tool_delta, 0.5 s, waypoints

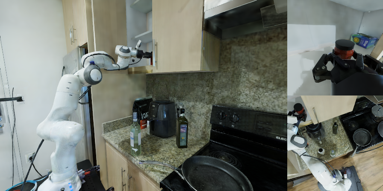R 103 -183 1181, 98 15 15, 16 0 -99, 72. Camera 550, 0 14 99, 100 2 0

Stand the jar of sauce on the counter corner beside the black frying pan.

R502501500500500500459
